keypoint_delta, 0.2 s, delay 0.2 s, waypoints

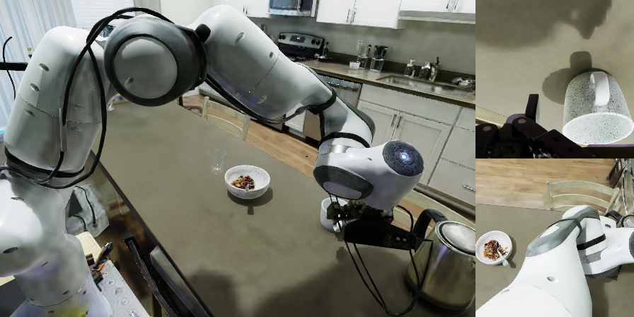R 325 517 572, 12 87 47, -98 3 20, 87. Camera 617, 1 49 87, 100 -3 0

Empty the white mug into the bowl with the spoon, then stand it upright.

R477476468495507497485501495
